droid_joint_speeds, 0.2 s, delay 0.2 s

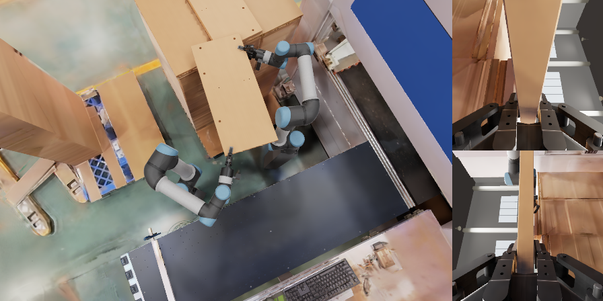R joints -273 -106 99 8 -20 -90, -60 -46 524, -82 57 0, 0 0 -100, 18. L joints -259 -84 79 5 26 90, -632 287 518, -71 -71 -1, -1 0 100, 17. Camera 196 -194 1941, -18 8 -98, 42 91 0

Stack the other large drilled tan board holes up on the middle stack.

[0.05, -0.01, 0.04, -0.03, 0.05, 0.00, 1.00, 0.00, 0.03, -0.01, -0.02, 0.00, 0.00, 1.00]
